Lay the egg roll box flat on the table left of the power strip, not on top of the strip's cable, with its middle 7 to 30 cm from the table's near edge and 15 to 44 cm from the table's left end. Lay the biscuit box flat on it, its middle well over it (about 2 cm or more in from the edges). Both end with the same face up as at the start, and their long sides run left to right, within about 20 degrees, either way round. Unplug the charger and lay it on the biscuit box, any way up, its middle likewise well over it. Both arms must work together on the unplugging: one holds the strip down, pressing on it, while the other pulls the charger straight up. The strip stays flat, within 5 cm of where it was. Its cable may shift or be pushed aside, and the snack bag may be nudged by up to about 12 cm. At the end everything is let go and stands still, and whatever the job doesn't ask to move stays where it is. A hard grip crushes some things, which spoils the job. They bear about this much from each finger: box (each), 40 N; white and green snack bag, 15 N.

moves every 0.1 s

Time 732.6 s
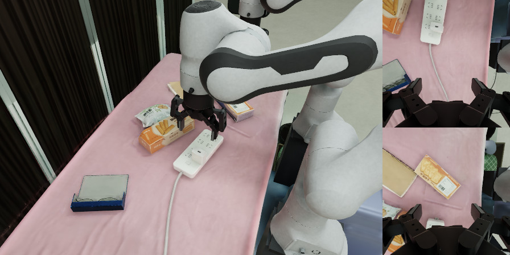C544 R556635491503600501593497464085e663548447 L506631378499600500592501461085e616549332

R493507498499502500460 L492507507501502500460
R486513496498504500460 L485514513501503499460
R473526493496507499460 L471528525502506498460
R461540488493510498464 L460542536502509495462
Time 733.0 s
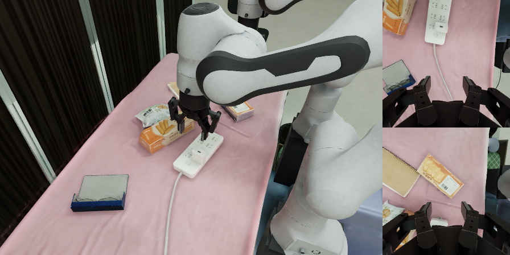C544 R552636491501600500592500461048e660547448 L502634380496600501591505459050e612547333

R453550485492512496480 L451551546503511494476
R448555485491512495488 L446556552503512492488
R446554485490513495500 L443557553503512492500
R444552485490513495500 L443556552503512492500
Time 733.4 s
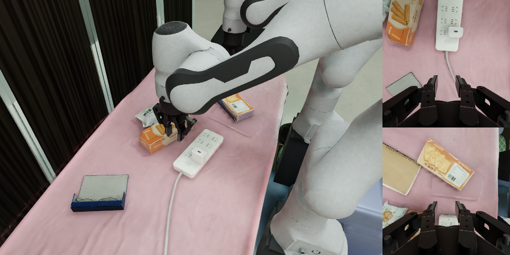C544 R540650487502600494587496451032e643542455 L488648393499600504586503449032e589541343

R444550486490513496500 L442554551504512492500
R445549486490513496500 L443553550504511493500
R445549486491513496500 L442552549504511494500
R445549486491514496500 L443552549504511494500
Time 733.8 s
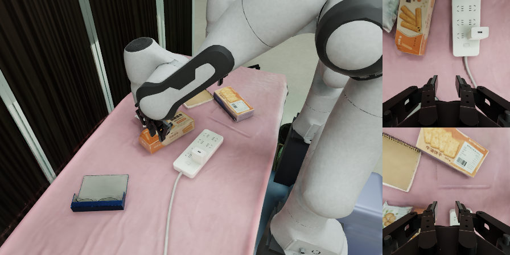C544 R525663484502599485580489442032e622541462 L472662406505600508580501440032e564543355

R445550485491514497500 L443553550504512495500
R445551485491513497500 L443554550504512495500
R450547486492512497500 L447550547504511495500
R454543487492511497500 L453546544504509496500
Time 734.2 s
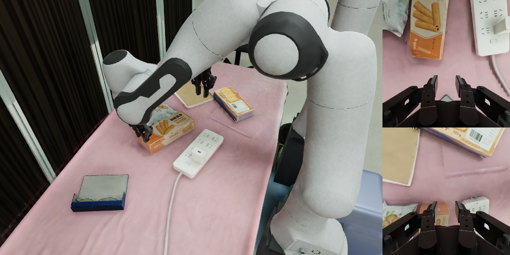C544 R512676480502598478573484434032e604545468 L457675417509599510573501432032e544553365

R462534489494509498500 L463536536503507496500
R469527491495508498500 L472528528502506496500
R480517494496506499500 L483516519502504496500
R487510495497504499500 L491508512502503497500
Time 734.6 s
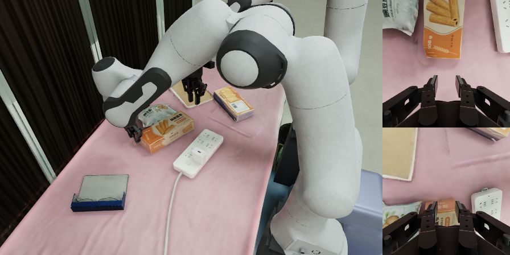C544 R505683479502597475569480430032e594549471 L449683424510599511570501428032e534561370

R492506496498503500500 L497504507502502497500
R495504496 L501502504501501497500
R496504495 L503502503501501497500
R496504495 L503503503501501497500
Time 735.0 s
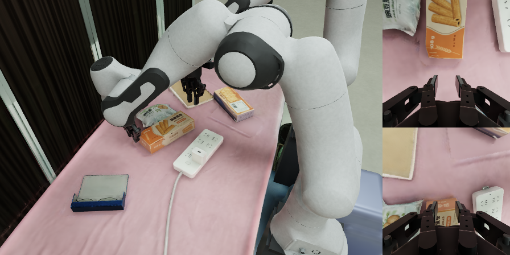C544 R504683478502597474568480430032e593550471 L448683425511599511569500428032e533562371

R497504496 L502503503
R497504497 L500504502
R497504499 L499503502
R498503500 L499503501
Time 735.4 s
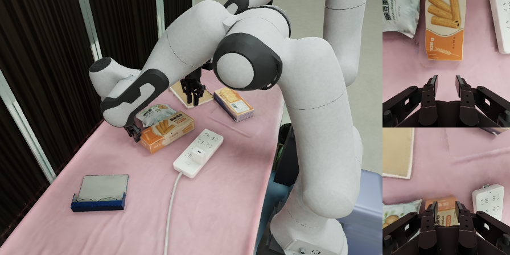C544 R503684477502596473567479429032e593550471 L449684426513598512569500427032e533563371

R499501500
hold
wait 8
R500510499 L501510501
R499522498 L502521503
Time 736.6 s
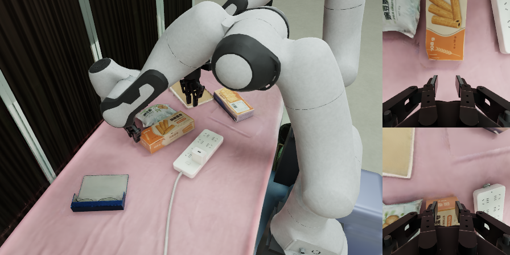C544 R503685477501596473567479429032e591551471 L448685426513598512569499427032e532564372

R498533497 L503532504
R498542497500501499500 L502541506500501501500
R498546497 L501544506
R498547497 L501543507
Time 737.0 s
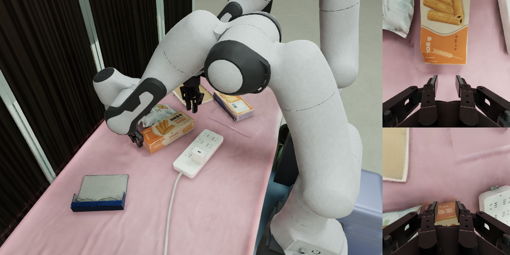C544 R503694476502596473566479427032e586554473 L450694427514598511568499427032e529567373

R496534498 L499530505
R495520499 L498517504
R494509500 L496507503
R494502501 L495501503
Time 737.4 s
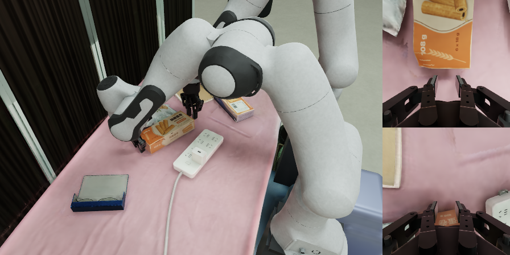C544 R503701476502596473565478427032e582558474 L451700428514598511568498427032e527570375

R495500501 L495500503
R497501501 L496501503
R499502501 L497501502
R500502500 L499502502
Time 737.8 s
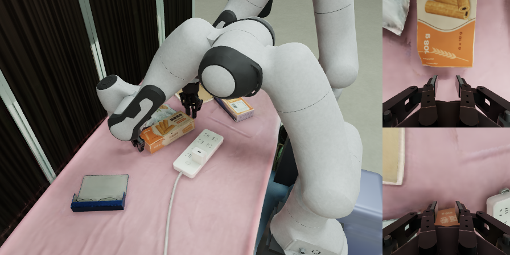C544 R502700476502596473566479428032e582558474 L450700428513598512568500427032e527570375

R496503497 L503502505
R493502494 L508502507
R489502491 L512502510
R486502488 L514502511
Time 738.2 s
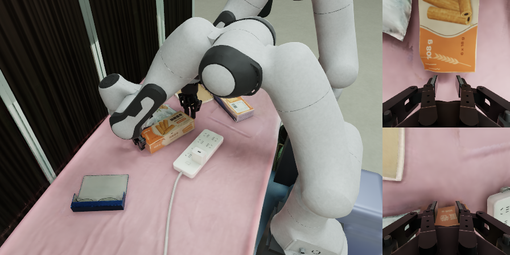C544 R500701475501596473567479429032e581558474 L451700431513598512567500426032e527570375

R485502487 L516502510
R486501487 L517502509
R488500490 L516501505
R489499490 L517500505
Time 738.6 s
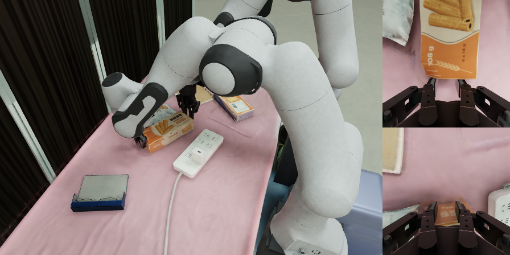C544 R498701473501596473568479429032e580559473 L451700433511599513567502425032e528570376

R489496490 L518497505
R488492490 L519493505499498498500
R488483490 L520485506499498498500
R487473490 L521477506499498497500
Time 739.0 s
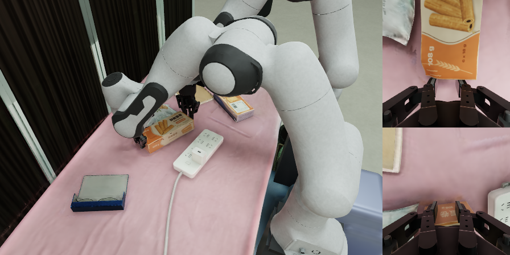C544 R498701473502596472567478429032e580559473 L450699433510599513567503426032e528569376

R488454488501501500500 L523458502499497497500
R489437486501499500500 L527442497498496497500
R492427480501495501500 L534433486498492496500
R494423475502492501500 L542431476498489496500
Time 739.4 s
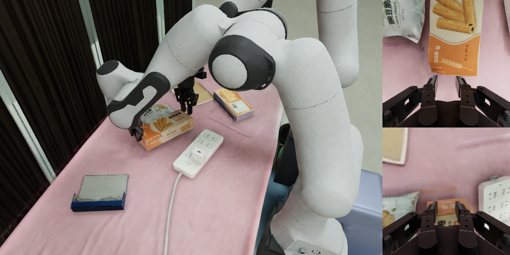C544 R496688471503595470569477431032e585555471 L449686431509599514569504428032e533564373

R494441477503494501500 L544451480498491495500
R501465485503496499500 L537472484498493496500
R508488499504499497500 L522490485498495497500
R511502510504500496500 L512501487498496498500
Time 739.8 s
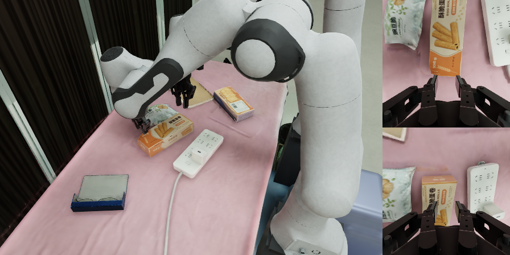C544 R493675464501595470573479435032e591551468 L456676428511598514572502430032e541556369

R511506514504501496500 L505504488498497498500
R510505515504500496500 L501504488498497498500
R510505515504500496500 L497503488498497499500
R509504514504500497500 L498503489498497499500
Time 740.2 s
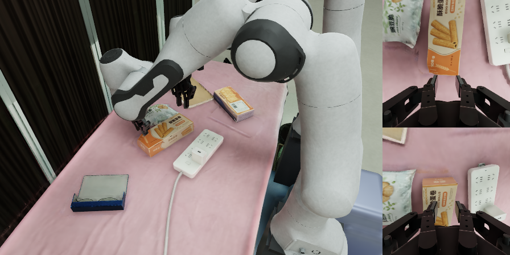C544 R493677465501595470573478435032e591551468 L456676427511598514572502431032e540556369

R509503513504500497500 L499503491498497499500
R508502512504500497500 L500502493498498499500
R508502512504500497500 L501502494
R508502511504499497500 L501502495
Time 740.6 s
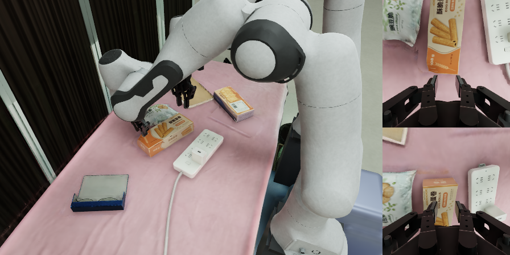C544 R493677465501595470573478435032e590551468 L456676426511598514573502431032e540556368

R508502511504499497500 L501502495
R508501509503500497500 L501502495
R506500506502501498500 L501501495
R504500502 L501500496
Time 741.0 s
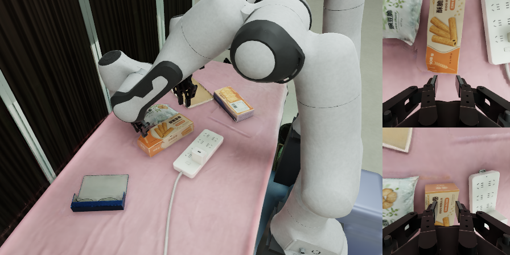C544 R495677468503596473572479434032e591551469 L456677426511598514574501432032e540556368

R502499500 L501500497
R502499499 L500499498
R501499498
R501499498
